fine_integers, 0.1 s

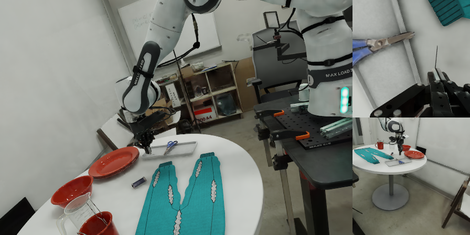R 698 -125 55, 4 -2 -100, 50 87 0, 1. Camera 346 679 439, 21 -93 -30, -95 -11 -30
69832,-12523,5549,7956,29991,-94,81

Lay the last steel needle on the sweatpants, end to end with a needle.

67714,-8816,7140,9532,29617,-185,50
